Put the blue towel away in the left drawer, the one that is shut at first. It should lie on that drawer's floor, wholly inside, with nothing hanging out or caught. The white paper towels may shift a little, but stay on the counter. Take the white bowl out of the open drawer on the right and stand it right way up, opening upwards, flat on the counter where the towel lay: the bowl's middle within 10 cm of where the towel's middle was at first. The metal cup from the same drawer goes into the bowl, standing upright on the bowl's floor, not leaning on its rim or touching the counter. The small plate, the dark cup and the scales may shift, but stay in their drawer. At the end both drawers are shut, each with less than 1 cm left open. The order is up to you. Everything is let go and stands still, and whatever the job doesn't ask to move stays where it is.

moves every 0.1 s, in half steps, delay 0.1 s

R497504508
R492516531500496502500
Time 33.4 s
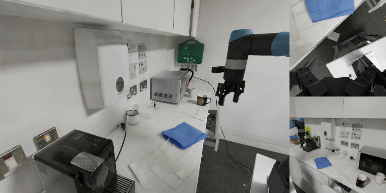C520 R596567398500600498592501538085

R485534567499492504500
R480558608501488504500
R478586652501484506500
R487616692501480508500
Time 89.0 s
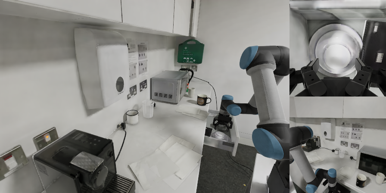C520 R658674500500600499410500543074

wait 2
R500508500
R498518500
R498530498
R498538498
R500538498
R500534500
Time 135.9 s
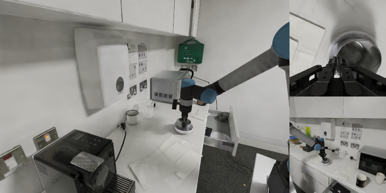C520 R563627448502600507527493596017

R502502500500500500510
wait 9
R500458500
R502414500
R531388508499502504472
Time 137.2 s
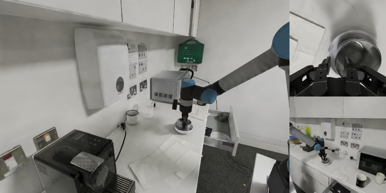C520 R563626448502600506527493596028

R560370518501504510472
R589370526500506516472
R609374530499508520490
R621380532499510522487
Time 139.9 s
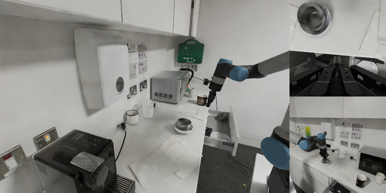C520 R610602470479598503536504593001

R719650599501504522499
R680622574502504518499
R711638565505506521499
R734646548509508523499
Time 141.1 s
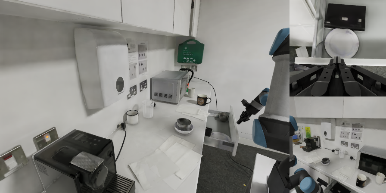C520 R682647486457589517541503591001

R548532486507504505499
R525518491
R511510495
R504508497
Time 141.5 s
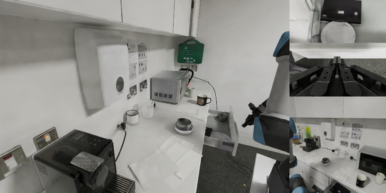C520 R690651484455587522543500590001

R502506498
R500504498
hold
hold
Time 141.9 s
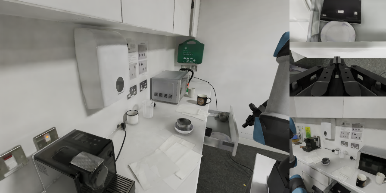C520 R690652484455586522543500590001

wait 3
R496510501
R492522503
R489532507
R485540508
R483544508
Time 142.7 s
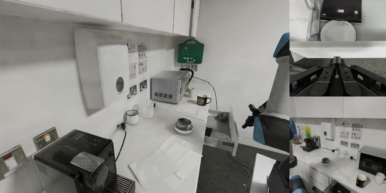C520 R689655484455586522544500590001

R483544508
R479540509
R476536511
R476526511
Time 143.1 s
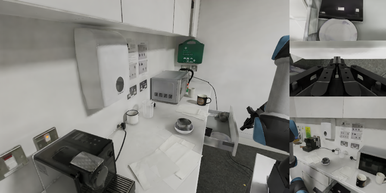C520 R687660485455586522544500590001

R476516511
R472508515
R470504516502500502499
R463502519
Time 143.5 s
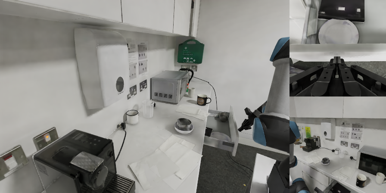C520 R684662486455586522544500590001

R459500523503500506499
R457500525505500507499
R463500521503498506499
R461498521503498506499
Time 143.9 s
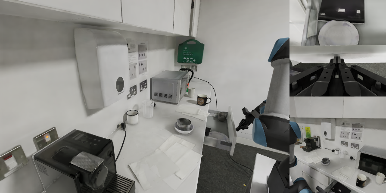C520 R680662488453585523544500590001

R461498521503498508499
R459498523505500509499
R463498521505500507499
R461500521505500507499
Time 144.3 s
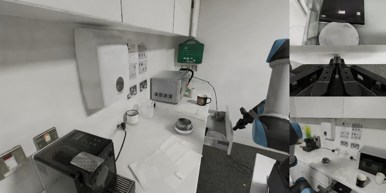C520 R675662490450583524544501590001

R461500523505500507499
R457500525505500509499
R463498521503500506499
R463498521503498506499
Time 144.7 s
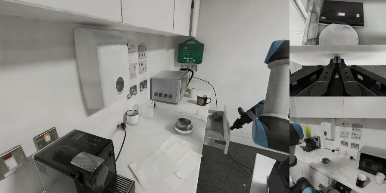C520 R671662492448582525544500590001

R461498521503498506499
R459498523505498509499
R463498521505500507499
R461498523505500509499
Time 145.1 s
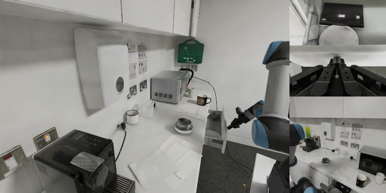C520 R667662494445580526543500590001

R461498523505500509499
R457498525505500509499
R463498521505500507499
R461498523505500507499
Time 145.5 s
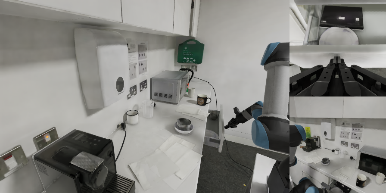C520 R662662496442577528544501590001

R461498523505498507499
R457498525505498509499
R463498521503498506499
R461498521503500506499
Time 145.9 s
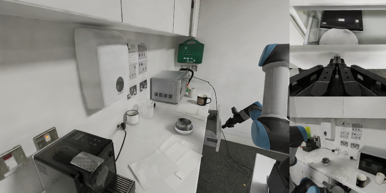C520 R658662499440575529544500590001

R461498523505500507499
R457498525505500509499
R463498521505500507499
R461498521505500507499
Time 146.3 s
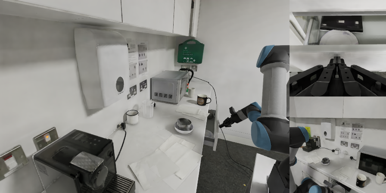C520 R654662500438573530544500590001

R461498523505498507499
R457498525505498507499
R463498521503498506499
R461498521
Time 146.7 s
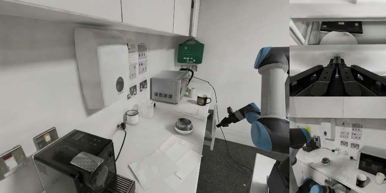C520 R650662503436571531544500590001

R461498523
R457498523
R463498521
R461498521
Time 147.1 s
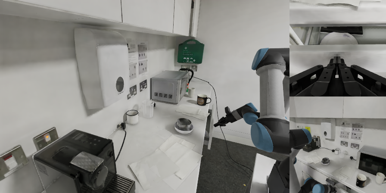C520 R645662505435570531543501590001

R461498521
R457498523
R463498521
R461498521
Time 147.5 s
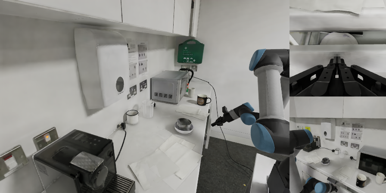C520 R640662507435570531543501590001

R461498521
R459498523
R463498519
R467498518
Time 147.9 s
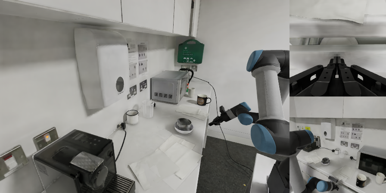C520 R636662509435569531543501590001

R472498517
R476498515
R476498513
R482498512
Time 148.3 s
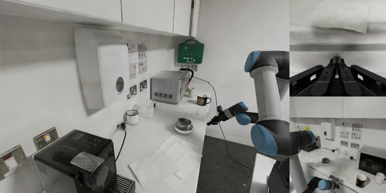C520 R633662511435569531543501590001

R487498508
R491498507
R495498505
R525468491
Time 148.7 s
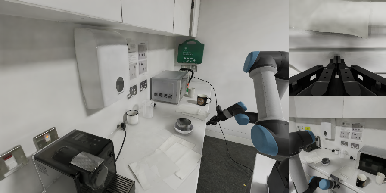C520 R632662511435569531543501590001

R556440475
R583408462499500494540
R601386452497500490540
R607370449494500483540
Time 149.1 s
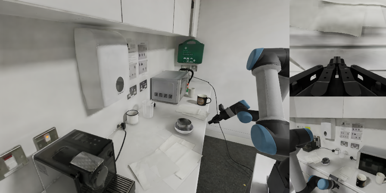C520 R637657509435570530543501590001

R610364448491500477540
R584392458492500481540
R584390456491500479540
R586388457489500476540
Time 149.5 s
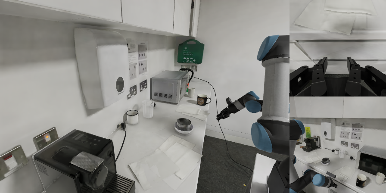C520 R650641503442576528543500590042

R569410465490500481540
R550434474494500485530
R532458486497500492516
R517476494
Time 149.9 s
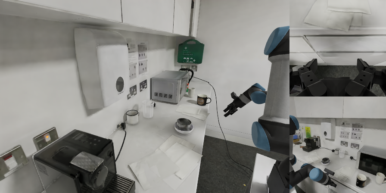C520 R657633499447581525543501590081

R510484499
R508488501
R506492503
R504494502
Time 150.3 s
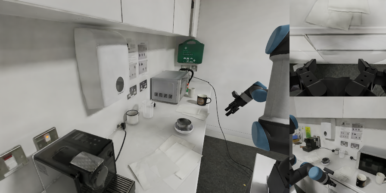C520 R658630498448582524543501590085

hold
hold
hold
hold
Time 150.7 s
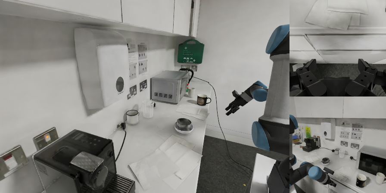C520 R659630499448582525543500590085

hold
hold
hold
hold
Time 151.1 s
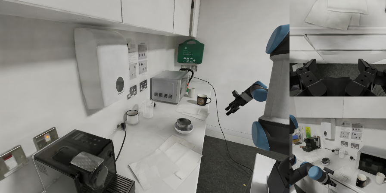C520 R659630499448582525543500590085

hold
hold
hold
hold
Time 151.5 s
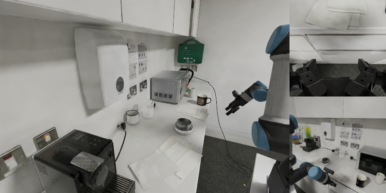C520 R659630499448582525543500590085

hold
hold
hold
hold
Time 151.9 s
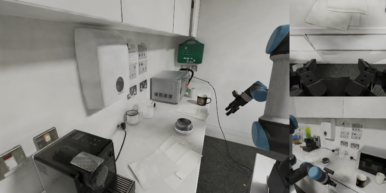C520 R659630499448582525543500590085

done
